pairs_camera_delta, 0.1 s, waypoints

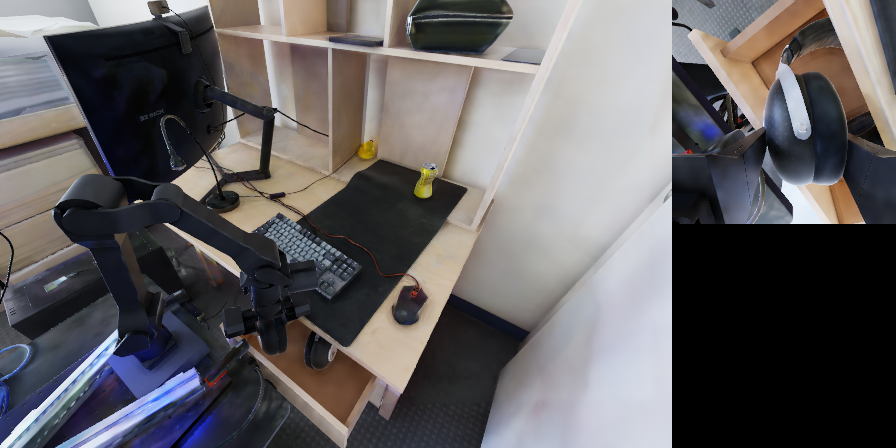R -159 251 656, -11 77 63, 91 -17 37, 49. Camera 618, 0 -76 -65

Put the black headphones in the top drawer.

position x=-12 y=+4 z=+14 rotation rx=+1.6 ry=+5.7 rz=-3.4 grip=-41
